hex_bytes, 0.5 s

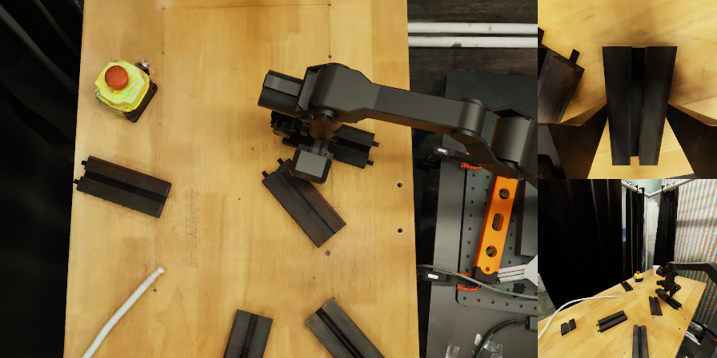R 91 1108 284, 1 100 0, 31 0 95, 59. Camera 1124, 0 98 18, 100 0 0

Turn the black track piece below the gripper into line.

79E7FE6967FA80180073B
